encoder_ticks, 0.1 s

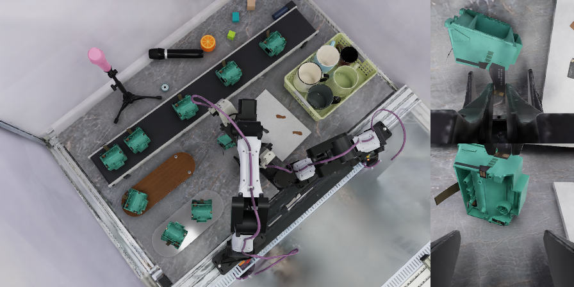R joints 75 135 51 82 67 2, 264 67 36, 99 13 -4, 13 -99 0, 82. L joints -40 108 88 -57 -14 -43, 305 71 110, 33 4 -94, 8 -100 -2, 9. Camera 138 300 1402, 15 -12 -98, -62 -78 0
2897,3585,2623,2976,2809,2070,82,1592,3278,3050,1401,1886,1555,9

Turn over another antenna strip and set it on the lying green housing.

2908,3606,2651,3010,2844,2013,83,1593,3273,3045,1407,1889,1556,6
